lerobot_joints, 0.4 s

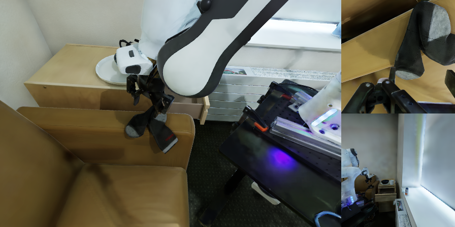R joints 83 35 -32 -128 37 164 -87, 409 407 109, 20 6 -98, -93 -30 -21, 72. Camera 103 627 484, 46 -51 -72, -70 -72 6
{"j1.pos": 83.4, "j2.pos": 34.7, "j3.pos": -32.0, "j4.pos": -127.9, "j5.pos": 36.6, "j6.pos": 164.4, "j7.pos": -86.8, "grip.pos": 82}

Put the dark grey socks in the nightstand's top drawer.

{"j1.pos": 74.7, "j2.pos": 40.8, "j3.pos": -23.5, "j4.pos": -123.2, "j5.pos": 39.0, "j6.pos": 168.8, "j7.pos": -88.9, "grip.pos": 82}
